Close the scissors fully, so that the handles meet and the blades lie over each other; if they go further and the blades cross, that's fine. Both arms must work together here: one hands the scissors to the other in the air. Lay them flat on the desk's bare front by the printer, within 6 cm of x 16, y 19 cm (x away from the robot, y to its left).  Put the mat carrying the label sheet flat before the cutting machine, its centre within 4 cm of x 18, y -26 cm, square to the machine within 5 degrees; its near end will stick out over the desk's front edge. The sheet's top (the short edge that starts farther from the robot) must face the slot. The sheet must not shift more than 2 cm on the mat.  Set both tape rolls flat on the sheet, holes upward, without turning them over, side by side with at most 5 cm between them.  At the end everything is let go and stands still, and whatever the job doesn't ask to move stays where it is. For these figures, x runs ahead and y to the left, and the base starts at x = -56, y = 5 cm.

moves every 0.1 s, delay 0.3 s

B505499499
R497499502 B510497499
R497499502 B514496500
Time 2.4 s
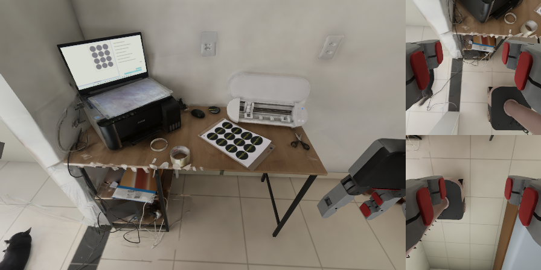C542 R604629315496600499600504498105e628576292 L379576317501582557600500499104e342535244 E500543

R497499501 B517495500
R497499501 B518494500
R497499502 B518494500
R498499501 B519494500
B519494500
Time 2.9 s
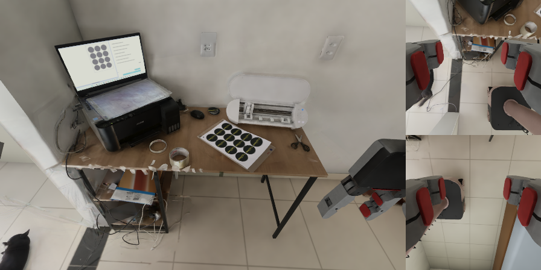C542 R604629316496600499600504496105e628576292 L379576321502582557600500497104e341535249 E500543

B519494500
B518494500
B518494500
B518495500
B518495501
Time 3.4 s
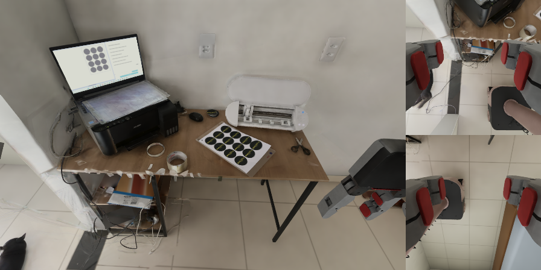C542 R603625316496600499600504496105e627572292 L378572321501582557600500497104e340530248 E500543

B519495501
B519494500
B519494500
B518494500
B518494500
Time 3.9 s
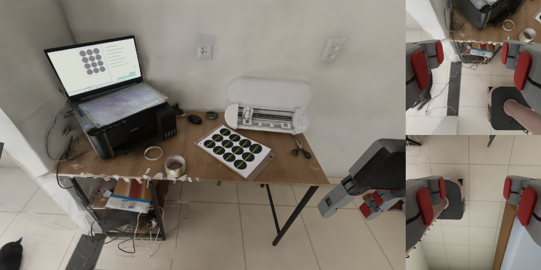C542 R604629316496600499600504497105e627576292 L379577321501582557600500498104e341535248 E500543

B518494501
B518494501
B519494500
B519494500
B519494500
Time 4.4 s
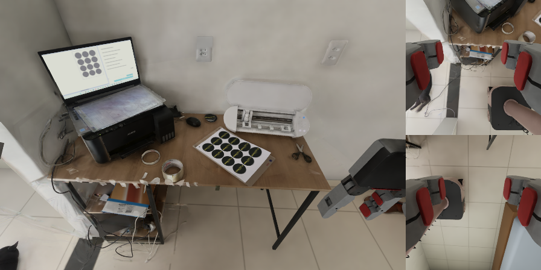C542 R605629316496600499600504496105e629576292 L380577321502582557600500497104e342535249 E500543

B518494500
B518494500
B518494500
B518494501
B518494501
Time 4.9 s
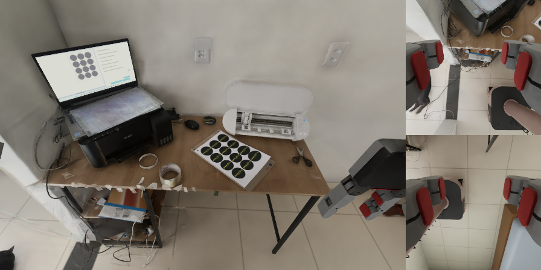C542 R603629316496600499600504497105e627577292 L378577320501582557600500498104e340535247 E500543

B519495500
B519495500
B519495500
B518494501
B518494501
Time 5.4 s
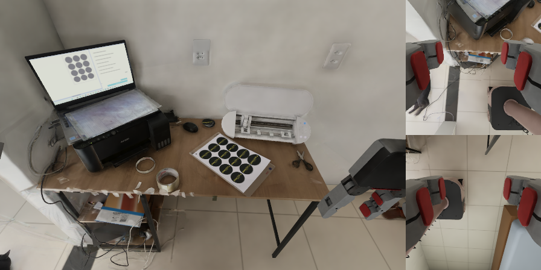C542 R603630316496600499600504496105e627578292 L378578321502582557600500497104e340536249 E500543

B518494500
B518494500
B519494501
B519494501
B519494500
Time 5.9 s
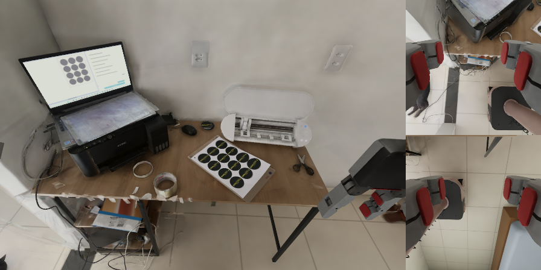C542 R600629312496600499600504496105e624576288 L375577318502582557600500497104e337535246 E500543

B518494500
B518494500
B518494501
B518494501
B519494500
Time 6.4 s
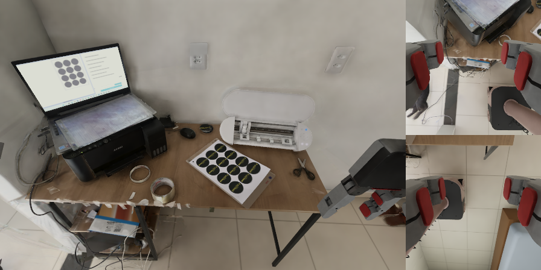C542 R602631312496600499600504496105e625578288 L377578318502582557600500497104e339536245 E500543

B519494500
B519495501
B518495501
B518495500
B518494500
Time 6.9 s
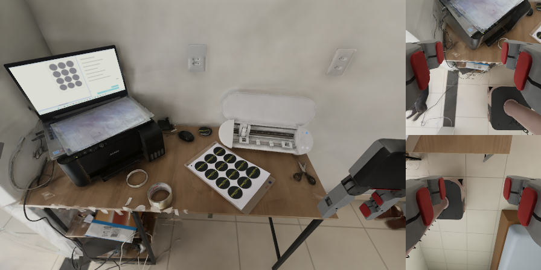C542 R602629315496600499600504497105e626576291 L377577319501582557600500498104e340535246 E500543

B518494501
B518494501
B519494500
B519494500
B519494501
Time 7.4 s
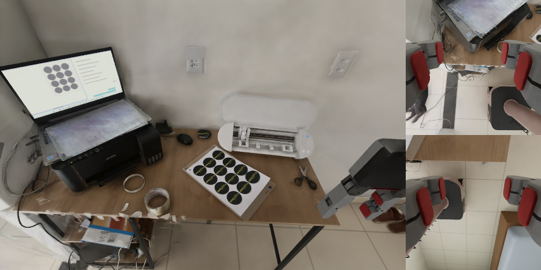C542 R603630316496600499600504497105e627577292 L378578319501582557600500498104e341536246 E500543

B519494501
B518494500
B518494500
B518494501
B518494501
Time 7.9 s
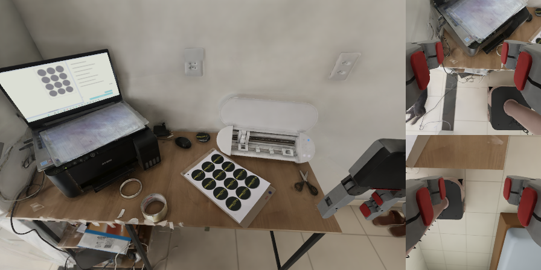C542 R604628315496600499600504497105e628575291 L379576319501582557600500498104e341534246 E500543

B518494500
B518494500
B519494500
B519495501
B519495501
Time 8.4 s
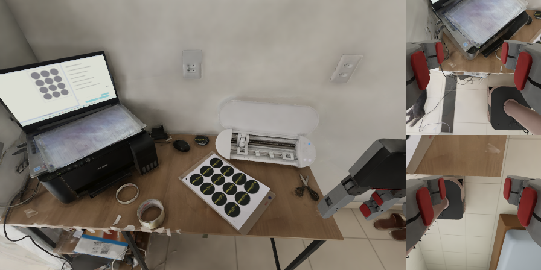C542 R606634316496600499600504497105e629581292 L381581320501582557600500498104e343539247 E500543

B519494500
B518494500
B518494501
B513496500
B509497500
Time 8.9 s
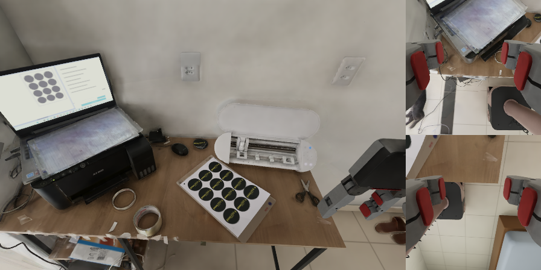C542 R607628313496600499600504496105e630576289 L382576319502582557600500497104e343534247 E500543

hold
hold
hold
hold
hold
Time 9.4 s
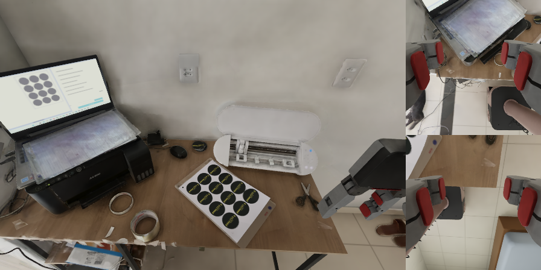C542 R607628313496600499600504496105e630575289 L382575318501582557600500497104e344533246 E500543

R493501502500500501500 L504505502499498500500
R486503504500500503500 L509510503499497500500
R471506507500500506500e505498499 L519522507497494499500
R459507510500500508500e502500500 L527533510496491499500
R452509512500500510500 L535545513494489499500
R445511514500500511500 L542552515493487499500
R441511514500500512500 L544556515492486499500
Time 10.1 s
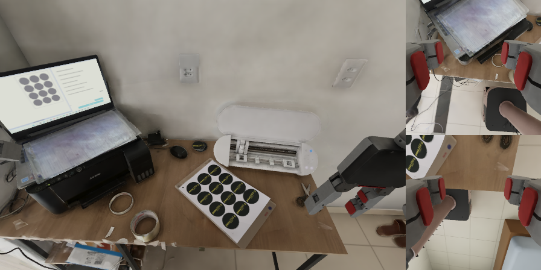C542 R597629317488599500599512496106e630575290 L388582321499584554600498506105e347530250 E500543

R442510514500500512500 L545555516492486499500e550487557
R442511514500500512500 L544557516492486500500e556498558
R442511513500499512500 L545557516492487499500
R442511513500500512500 L538559514493488499500
R442511514500500512500 L532560514494489500500
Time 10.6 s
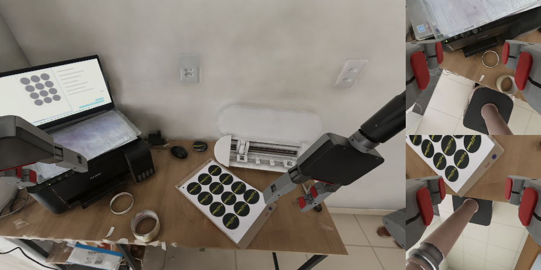C542 R566635325467594501594533496106e622582290 L412610330488590541594497533106e366521271 E500543

R442511513500499511500 L520562514495492500500
R442511513500500511500 L512564514497494500500
R447512512500500511500 L505557510498497500500
R454514510499500510500 L499550508
R469521507500500506500 L496534505
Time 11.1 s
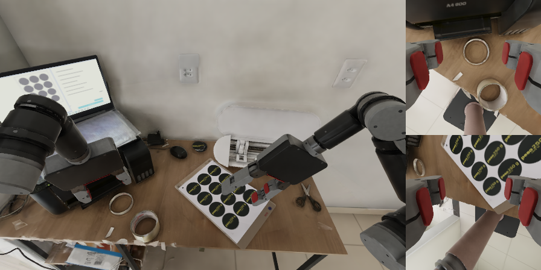C542 R534640334446584502584554497106e611590289 L429642338483594529586500551106e391530291 E500543

R481529504500500503500 L496522502
R491524502 L498509500
R498519499 L499502499
R500509499
R500502499
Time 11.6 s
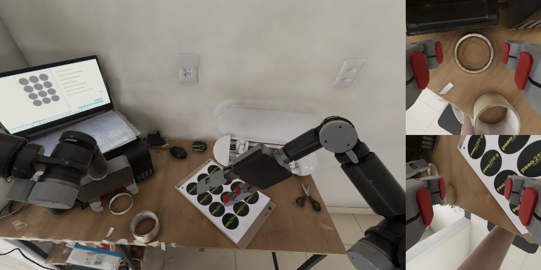C542 R516651339436577502577564497106e604596286 L429661342482594528585501553106e395541296 E500543

hold
hold
R500504500 L501505500
R500509500 L502510500500499499500
R501511499 L502515500
R501511499 L501518500
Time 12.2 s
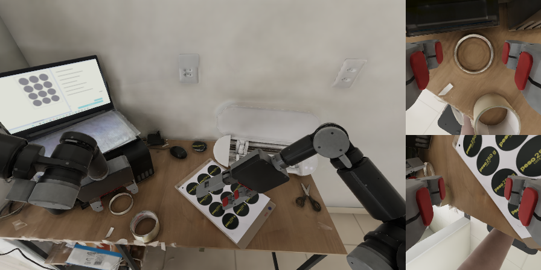C542 R516655339436577502576564497106e604598285 L429662342482594528585501553106e395542296 E500543

R500507499 L500514499
R500504499 L500510499
R500504500 L500505500500500500469
R500504500 L500501500500500500469
R499502495
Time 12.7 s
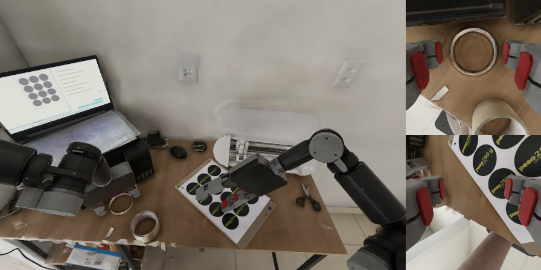C542 R516659338435576502576565497106e604600284 L429669342483595527584500554106e395546297 E500543

R499501490 L500500500500500500507
R497500481
R496500474
R496501472
R495499472
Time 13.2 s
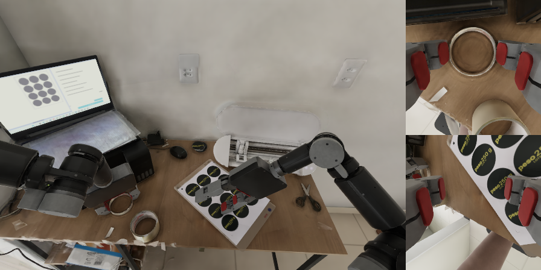C542 R515660336435576502576565497106e604602281 L429670342483595527584500554076e396547297 E500543

R495501471
R495499473
R496499480
R497500486
R499496492
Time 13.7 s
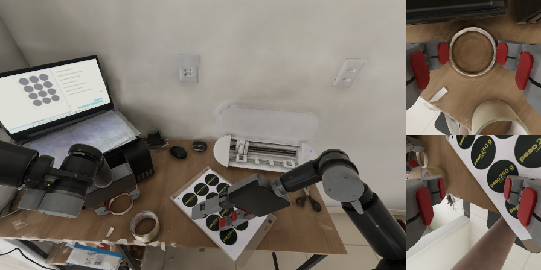C542 R513661322436576502576565497106e605610274 L429670342483595527584500554076e396547297 E500543

R500491498
R500483500
R500476500
R500481500
R499487501
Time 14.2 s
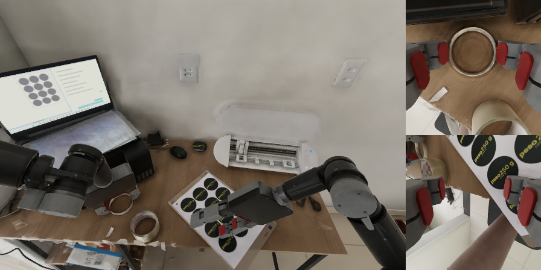C542 R512659316436577502577564497106e605613271 L429670342483595527584500554076e396547297 E500543

R499494501
hold
hold
hold
R507500502500501499500 L500493500
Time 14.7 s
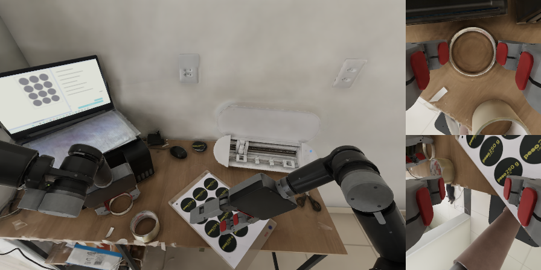C542 R512651315436577502577564498106e604609275 L429670342483595527584500554076e396546297 E500543

R513501504500501498500 L500486500
R526502510499502495500 L500472500
R538502515499503493500 L500460501
R548503518499503491500 L506464501501502500500
R553504520498503489500 L510472500501504500500
R555503522499504489500 L521485498500510500500
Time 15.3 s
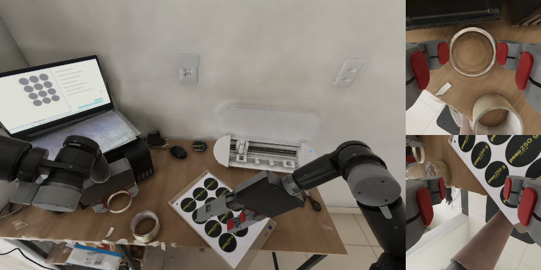C542 R520652318440580502580560495106e607607277 L430662341483595527585500553076e395542296 E500543

R556503523499504489500 L533495495500516499500
R557504522498504489500 L545500491500522500500
R556503522499504490500 L553501490501526500500
R555503521499504490500 L556501490501528500500
R556504521498504489500 L556501489500528500500
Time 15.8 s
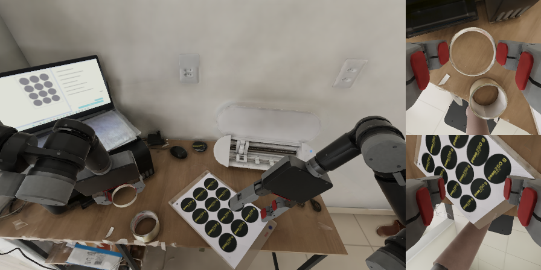C542 R546654327456590503589544489106e615598283 L438652341487595530591500541076e397536295 E500543

R556504521498504489500 L556502489500527500500
R556503521499504489500 L556502490500527500500
R557503521499504489500 L557502489500528499500
R556504520498504489500 L556502489501528499500
R554504520498505489500 L557502489501528500500
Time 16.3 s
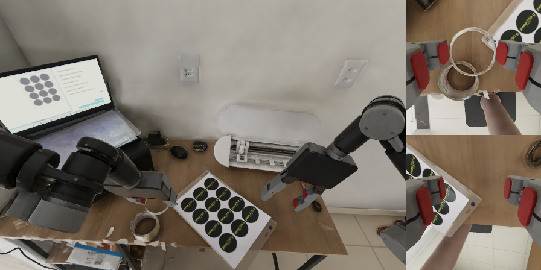C542 R577656338474597502595525481106e622587288 L467653335503594533599500489076e407537295 E500543

R551504520499504490500 L558502489500527500500
R537511517499503493500 L556502489500526500500
R525518512499502495500 L555501491500526499500
R512516509 L544505491500521499500
R503514506 L534509493500516500500
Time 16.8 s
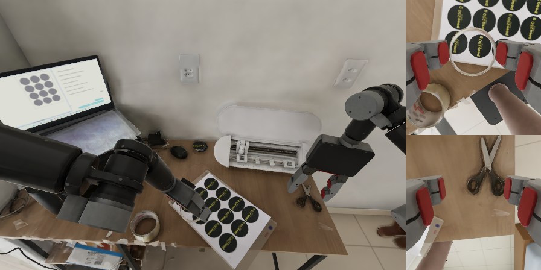C542 R608660349496600500596504473106e624574293 L501654329522594526576500435076e421543294 E500543

R501507502 L520519495500510500500
L510526498500503500500
L503526497
L500522500
L500516500
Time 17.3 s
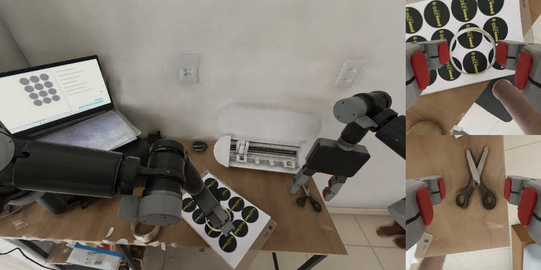C542 R613666353499600499596501472106e621572294 L520658325530594518552500415076e433551291 E500543

L500510499
L500504500
hold
hold
hold
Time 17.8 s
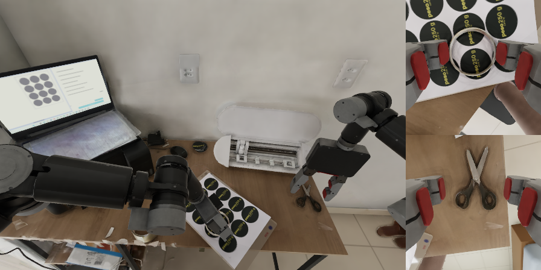C542 R613666353499600499596501472106e621572294 L521669325529594518552500414076e436557291 E500543

hold
L500499500500500500532
L500499500500500500532
L500492500500500500510
L500485500
L500473500
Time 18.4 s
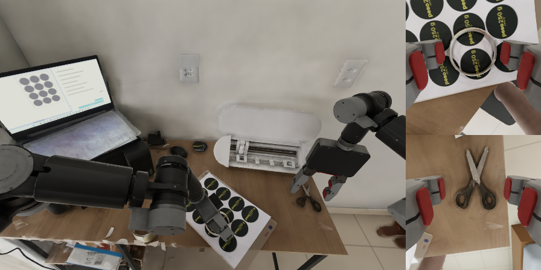C542 R613666353499600499596501472106e621572294 L521669325529594518552500414100e435556291 E500543

L499463500
L490471499500495499500
L481482498500491499500
L463488497501485500500
L449493495501479500500
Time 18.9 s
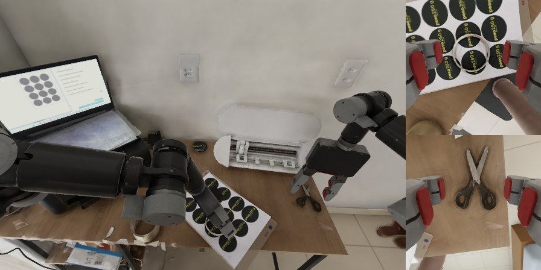C542 R613666353499600499596501472106e621572294 L520657324529594517553499415106e433550291 E500543

L441496491501477500500
L438493493502475500500
L438494493501474500500
L438494491501475499500e469495501
L441494493501476499500e471499501
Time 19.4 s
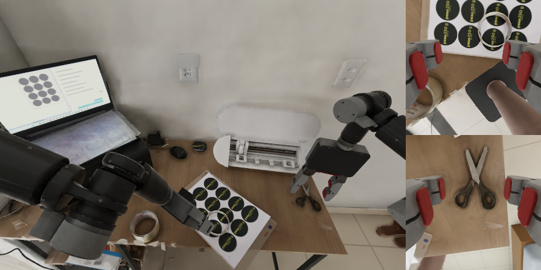C542 R613666353499600499596501472106e621572294 L496653321521594528580499440106e417539294 E500543

L445495491500477500500
L460502494500483500500
L473509497501489500500
L485513498501494500500e494519505
L495515499e497523506
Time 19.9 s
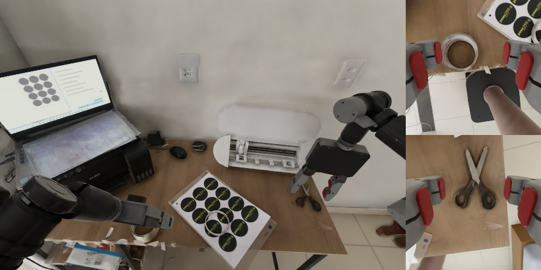C542 R613666353499600499596501472106e621572294 L464650318507593536598500482106e403536295 E500543

L498510498
L500502499
hold
hold
L499504503
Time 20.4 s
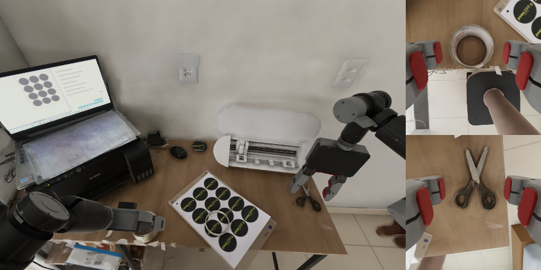C542 R613666353499600499596501472106e621572294 L459656317504593537600500490106e400542296 E500543

L499508506499499500500
L499513505
L499517504
L499520502e500526504
L499521502e500529503
L500517501
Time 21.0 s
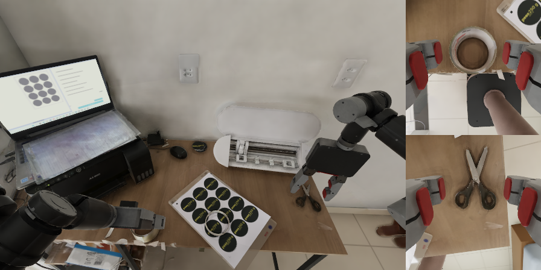C542 R613666353499600499596501472106e621572294 L458659319503593537600500491106e400545297 E500543

L499513499
L500506500500499500472
L500500500500499500472
L500499500500500500505e499507500
L500499500500500500508e499507500
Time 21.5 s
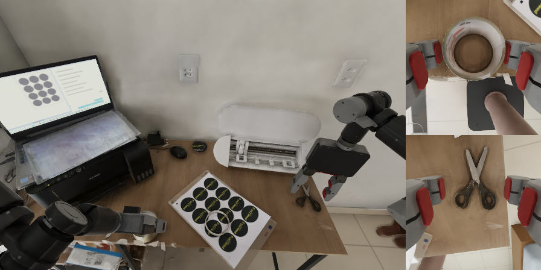C542 R613666353499600499596501472106e621572294 L458668320503593537600500491094e399554298 E500543

L500500499500500500508
L500500501500500500508
L500500500500500500507
L500499500500500500507
L500500500500500500508
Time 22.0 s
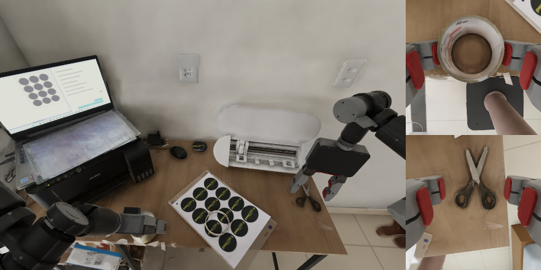C542 R613666353499600499596501472106e621572294 L458668319503593536600500492080e399556298 E500543

L500500500500500500508
L500500500500500500507
L500500500500500500507
L500500500500500500507
L500493503500500500507
L500486506500500500508
L504476513501502500508
L507469518501503500507
L515479517500508500507e498493499
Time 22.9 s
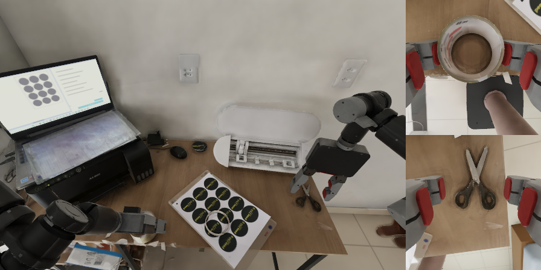C542 R613666353499600499596501472106e621572294 L458667320503593536600500491080e399555298 E500543

L524491514500514500507e500503500
L536498516500521499507
L544501519500527500508
L544502521500527500508
L545502521500527500508
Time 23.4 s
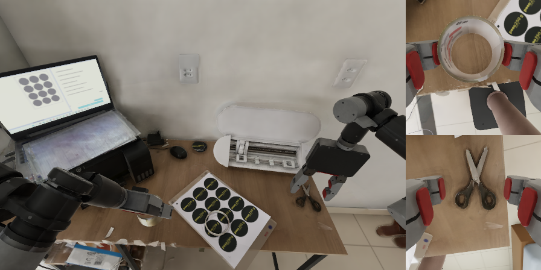C542 R613666353499600499596501472106e621572294 L466657329509593536596501473080e399550298 E500543

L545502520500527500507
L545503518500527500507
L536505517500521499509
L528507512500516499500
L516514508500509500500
